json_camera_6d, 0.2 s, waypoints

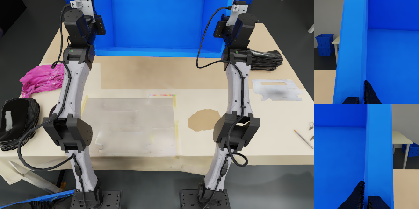R 272 -357 706, -4 -83 55, 100 0 7, 5. L -250 -363 688, 1 -85 53, 100 1 0, 5. Camera 849, 1 -57 -82
{"right": {"position": [0.272, -0.357, 0.706], "rotation": [0.060, -0.550, -0.833, 0.997, 0.001, 0.071], "gripper": 0.005}, "left": {"position": [-0.250, -0.363, 0.688], "rotation": [0.006, -0.530, -0.848, 1.000, 0.010, 0.001], "gripper": 0.005}}

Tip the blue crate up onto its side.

{"right": {"position": [0.271, -0.378, 0.676], "rotation": [0.051, -0.440, -0.897, 0.998, -0.003, 0.059], "gripper": 0.000}, "left": {"position": [-0.254, -0.381, 0.658], "rotation": [0.009, -0.407, -0.913, 1.000, 0.007, 0.006], "gripper": 0.000}}
